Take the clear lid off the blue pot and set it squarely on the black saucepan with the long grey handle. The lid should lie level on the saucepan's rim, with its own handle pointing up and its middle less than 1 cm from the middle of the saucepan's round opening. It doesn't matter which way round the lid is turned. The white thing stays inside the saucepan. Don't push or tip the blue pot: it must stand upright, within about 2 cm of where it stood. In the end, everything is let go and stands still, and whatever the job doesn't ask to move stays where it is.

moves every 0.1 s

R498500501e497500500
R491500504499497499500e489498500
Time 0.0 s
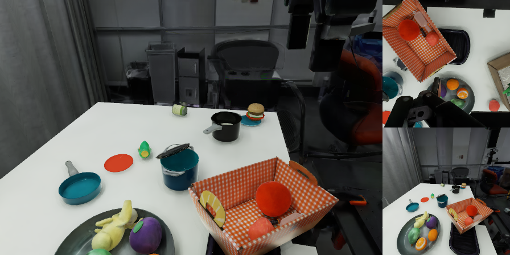C530 R529519313503600499488499401088e646445328

R479500509498495498500e476497501
R465500517496491497500e459496503
R449501527495488496500e441497505
R437505538493485495500e424500509
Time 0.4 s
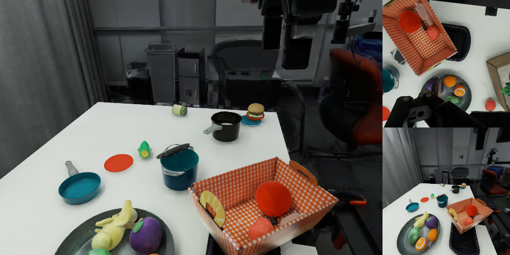C530 R524520316504600497494497400088e641444328

R427511548492483493500e410505514
R422519558491481493500e400513520
R420528568490480492500e393523527
R421537578489479493500e392534533
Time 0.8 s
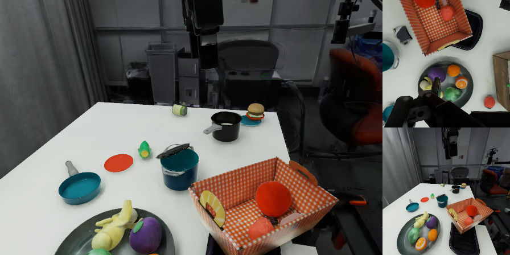C530 R502527335510599490514489402088e614447334

R424547585488478494500e393546541
R431556592486478495500e399557549
R440564596485478496500e407568554
R451570597485479497500e417577557
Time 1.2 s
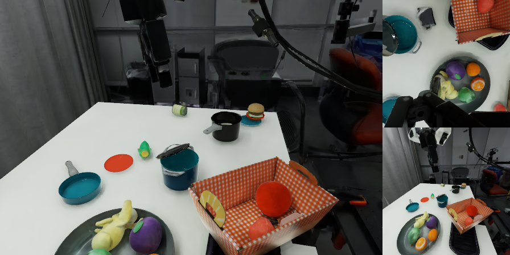C530 R485545364518597482533477408088e588460347

R462574595485480499500e429583557
R474576591486481500500e442586555
R484574583487482501500e455586551
R492569574488483502500e466583546
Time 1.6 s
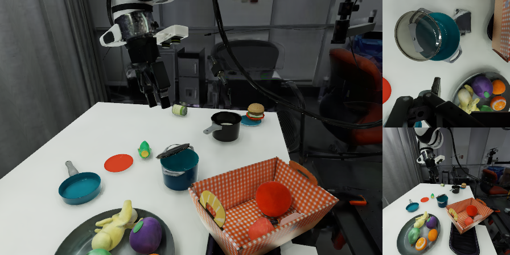C530 R481570392523594474549466419088e573481362

R498561564489485503500e475577539
R502550553491488503500e483568532
R502537539493490502500e488556524
R499522524494493502500e492541516
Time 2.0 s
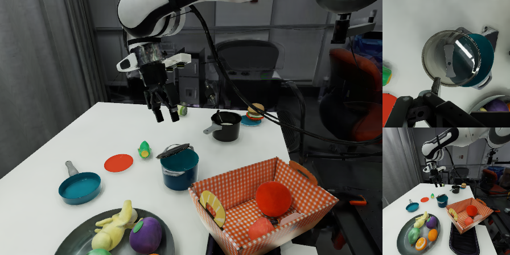C530 R484588408526592470557460429088e568498372

R496507513496495502500e495527508
R494498505498497502500
R495493502
R496492500
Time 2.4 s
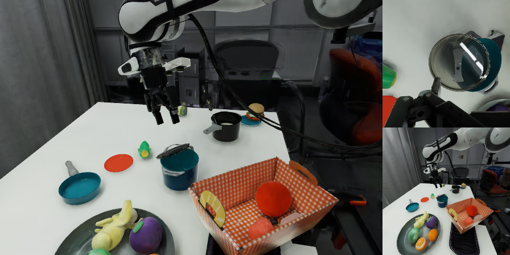C530 R483590410525592469560460430088e567503373

R498494500
R499495499
R499497500
hold
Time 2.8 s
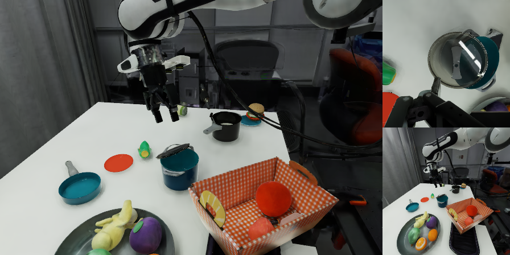C530 R483588410525591468560460431088e567503373

hold
hold
hold
hold
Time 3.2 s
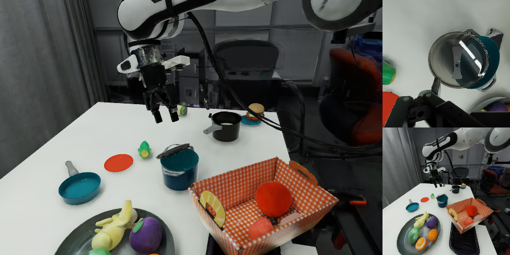C530 R483588410525591468561460432088e567504373

hold
hold
hold
R501509499500500500460
R501518498499500500460
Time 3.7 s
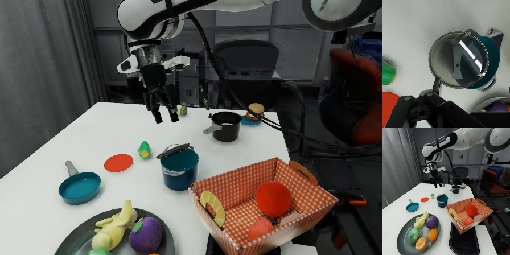C530 R483589410525591468561459432081e567504373

R501528497499499500460
R501533497500499500460
R499531498500499501460
R498527498501499501470
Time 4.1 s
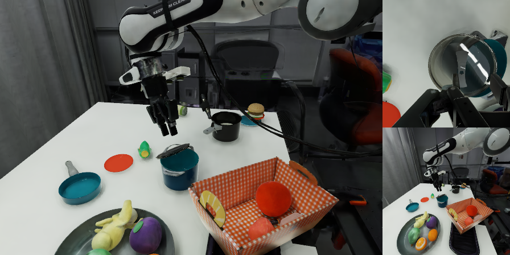C530 R484597409527590467561457433040e566507374

R498522499501500501480
R498518499501500502490
R498513500
R499512500
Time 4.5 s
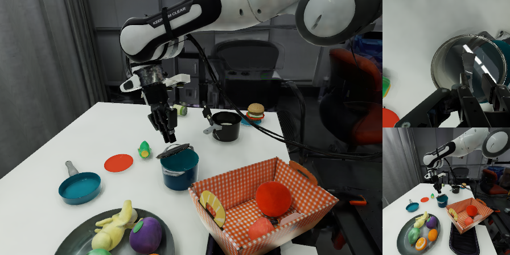C530 R484601408527590467561457433024e565510374

R500511500
R500511499
R500512499
R500512498
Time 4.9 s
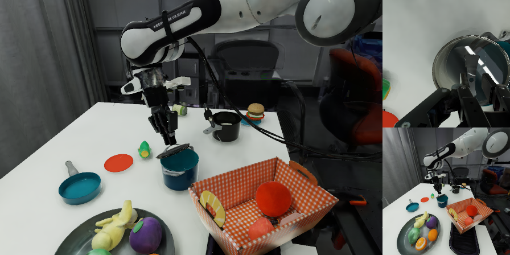C530 R484604408527590467561457433024e565510374

R500510499
R500507499
R499505499
R499504499
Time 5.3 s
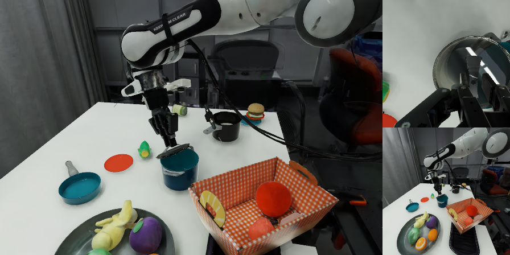C530 R484605408527590467561457433024e565510374

R499504499
R499504499
R501502499
R502500498
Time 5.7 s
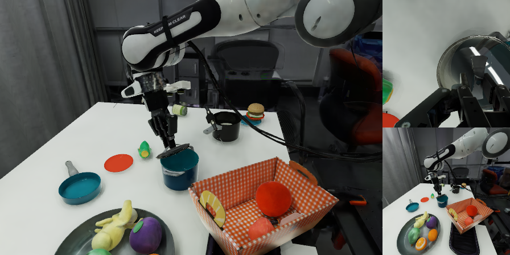C530 R483606408526591468561459433024e565510374

R503498498
R503497498
R502497498
R501498499
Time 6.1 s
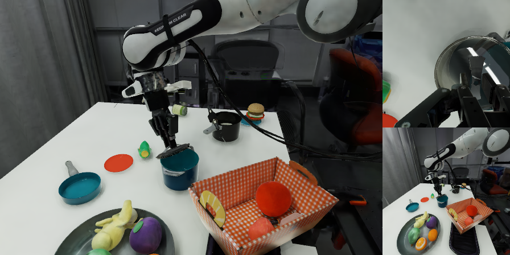C530 R484606408526591468561459433024e565508373

hold
hold
hold
hold
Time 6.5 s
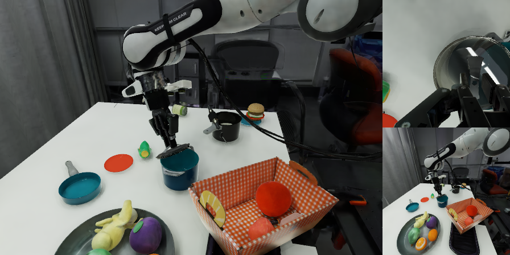C530 R484606408526591468561459433024e566508373

R499501500500500500476
R499501500500500500476
R499501500500500500479
R499501500500500500489
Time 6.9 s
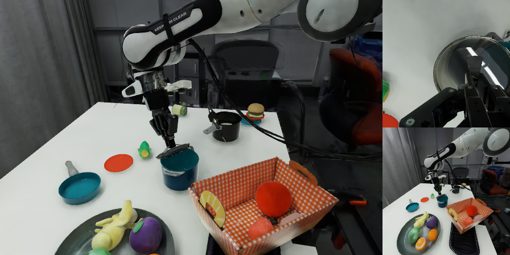C530 R484606408526591468561459433011e566508373

R499501501500500500489
R499501501500500500489
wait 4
R499493501
R499485501
R501473502501500500490
R504462504502501501490
R514451512505502503490
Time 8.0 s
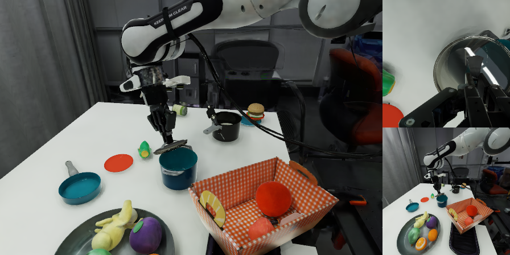C530 R482601409523592469562461432011e566505373

R524445518507503504490
R529456518507503503490
R531469514506502501490
R529483508504501500490
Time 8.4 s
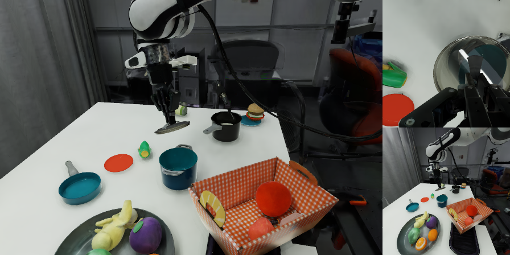C530 R485588414518595473562468428011e571492373

R525493505504500500490
R521496505503500499490
R519496506503500499490
R518493507503500500490
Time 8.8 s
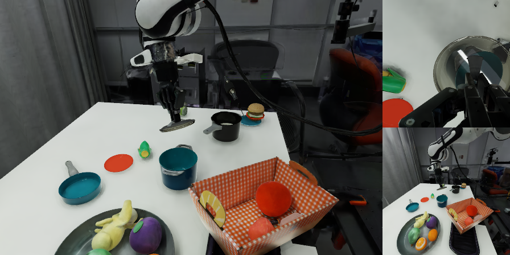C530 R488588415517595474561469427011e573487372

R516493507503499500490
R514493505503499500490
R512494503
R511495502
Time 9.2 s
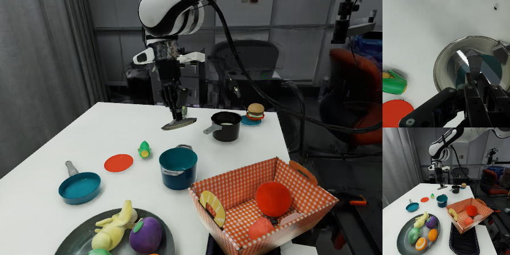C530 R490587416516595475562470427011e575485372

R510496502
R510496503
R509496502
R506497501
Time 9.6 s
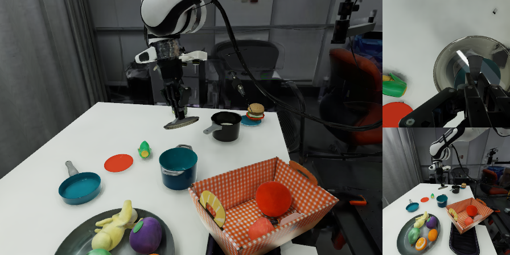C530 R492586417517596476562471427011e575484371

R503499500
hold
hold
R498502500
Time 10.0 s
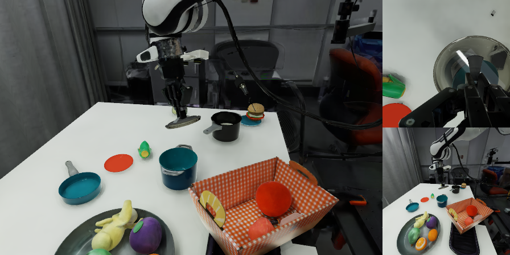C530 R493586417517596476562471427011e576482371

hold
hold
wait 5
R501502507501501501490e501500502
R509504523503502503490e508494505
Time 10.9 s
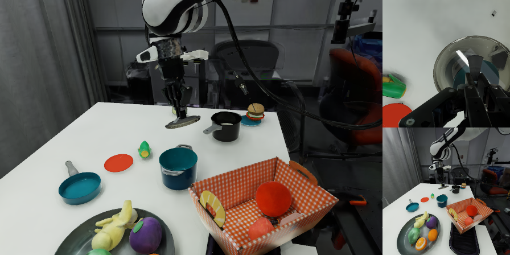C530 R492586418517596478562472427011e577482371

R523508544506504507490e518486510
R542510564509505510490e530475513
R562509575511506512490e542465514
R577505576513506513490e551457511
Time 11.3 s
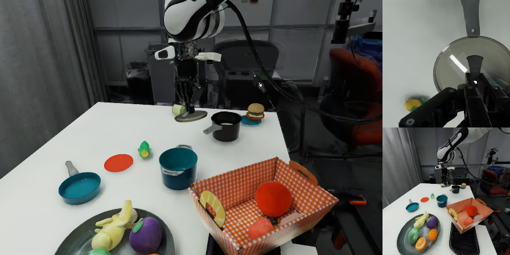C530 R502591440506599488560487421011e582479375

R585499566514505513490e554454505
R583495549514504511490e552454498
R573493529512503509490e546459492
R552492509509502506490e534467489
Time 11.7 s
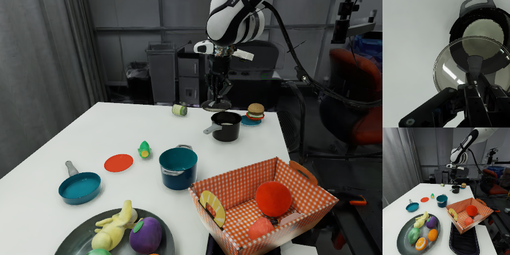C530 R525592461495600504556506417011e594470378

R529492494504500504490e523477489
R512493487
R503494487
R501495490
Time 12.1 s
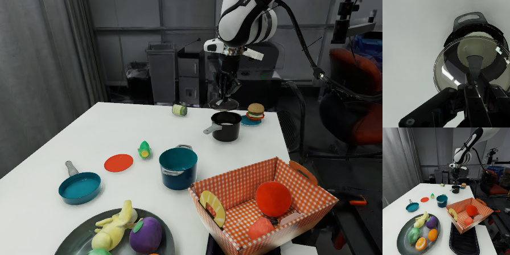C530 R529591460493600507556509418011e598466376

R502497493
R503497495
R503498497
R502498499
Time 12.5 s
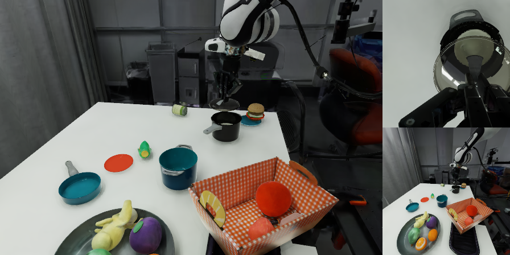C530 R530590459492600506556509418011e599465375

hold
hold
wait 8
R503510504
R506519506
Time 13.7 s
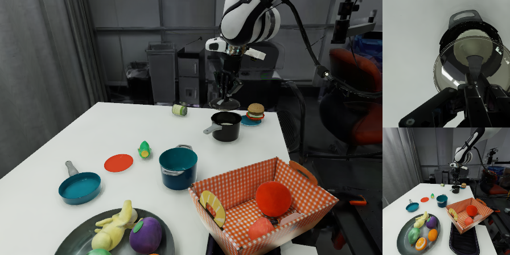C530 R530590458492600506556509418011e599465376

R508527508
R507530508
R505527507
R502523506
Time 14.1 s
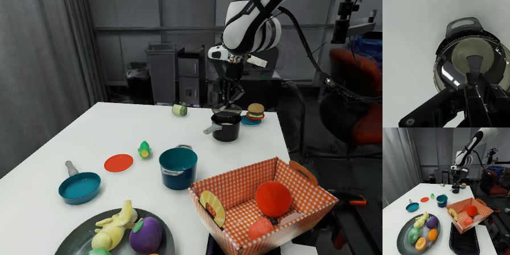C530 R533597460493600506556509418011e598468378

R500518505
R499514504
R499510504
R499510505
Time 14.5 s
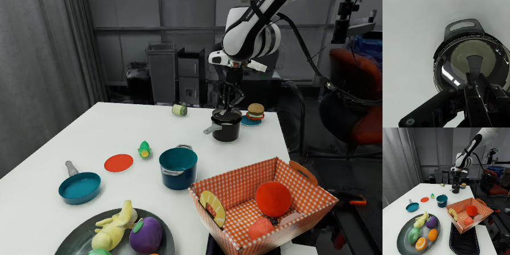C530 R533601460493600506556509418011e598469380

R499511505
R499510505
R499510504
R498510504
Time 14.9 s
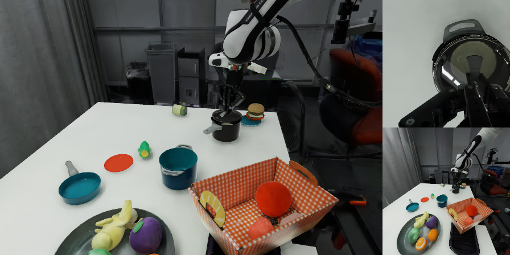C530 R533602460493600506556509418011e597470380

R498508504
R498506504
R498505505
R498504505
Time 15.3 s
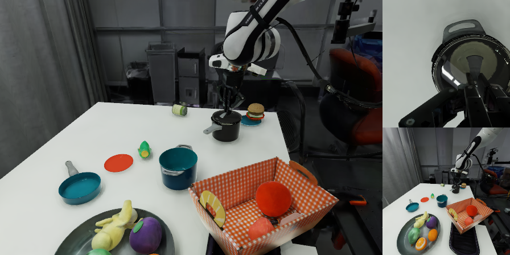C530 R533603460492600506556509418011e597470381

R498503504
R498502504
R498501504
R498500503
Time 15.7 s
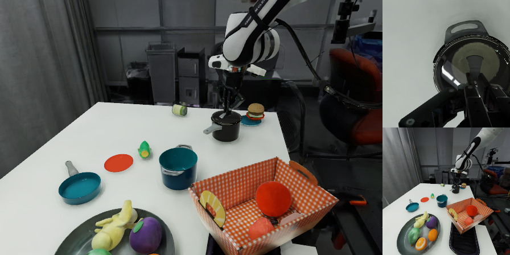C530 R533604461492600506556510418011e597471381

hold
hold
hold
hold
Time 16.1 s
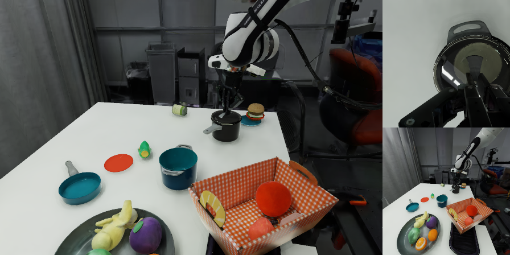C530 R533604461492599506556510418011e596472381

hold
hold
hold
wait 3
R501500498500500499518
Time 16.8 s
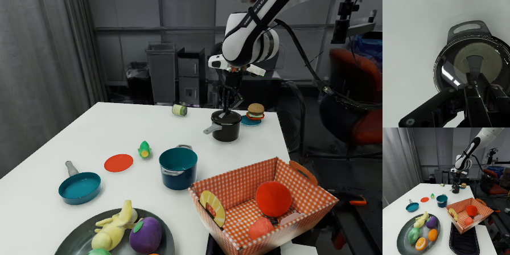C530 R533604461492599506556510418011e596472381

R501500498500500499518
R501500498500500499518
R501500498500500499509
hold
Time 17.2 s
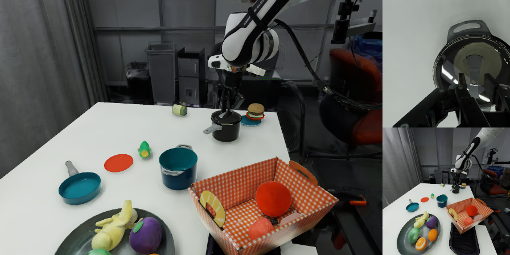C530 R533604461492599506556510418030e596472381

hold
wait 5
R501488500
R501476500
R500458500500501500522
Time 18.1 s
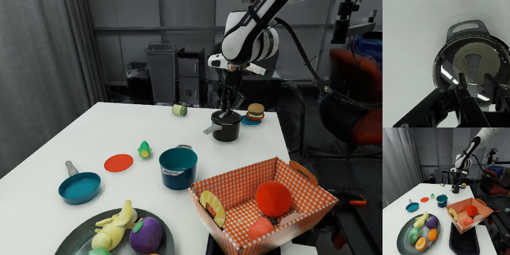C530 R533602461493600506556509418031e597470380

R500443500500501500522
R501437499500501500540
R501437499500501500539
R502447498501501500537
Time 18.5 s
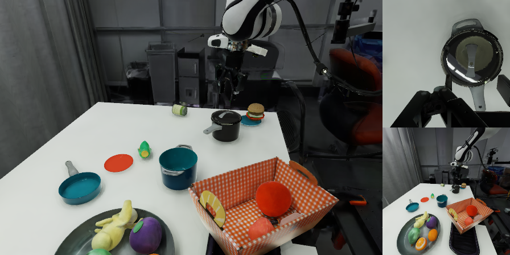C530 R532585461492600506556509418066e601464375

R502458498501501500527
R502475498500501500518
R502488499500501500508
R502497500
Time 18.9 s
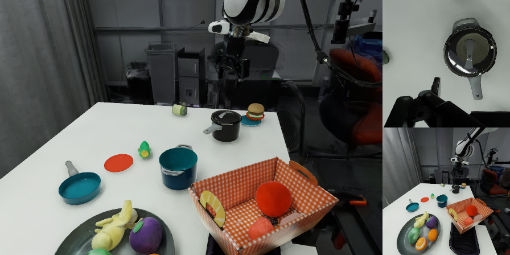C530 R533577461492599506556510418088e603460372

hold
hold
hold
hold
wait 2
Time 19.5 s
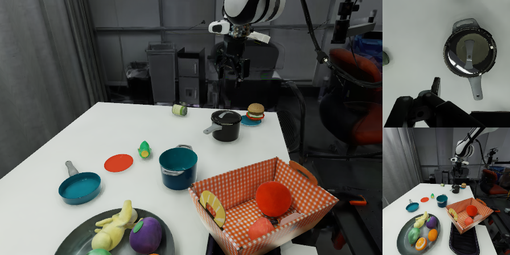C530 R533577461492600506556510417088e603460372

hold
hold
hold
hold
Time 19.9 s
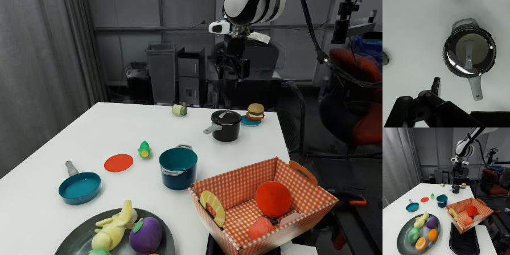C530 R533577461492600506556509417088e603460372

hold
hold
hold
hold
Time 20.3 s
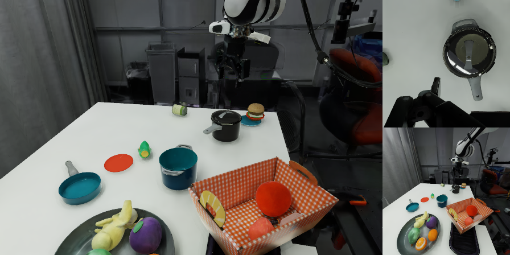C530 R533577461492600506555509417088e603460372

done
